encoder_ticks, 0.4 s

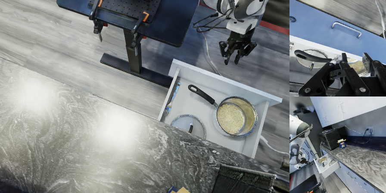R joints 11 53 60 -131 -107 122 122, 205 508 20, 42 17 -89, -38 92 0, 36. Camera 653 296 823, -23 -8 -97, -34 94 0
2169,2656,2732,563,831,3437,3431,36

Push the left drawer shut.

2234,2721,2672,602,772,3429,3475,6
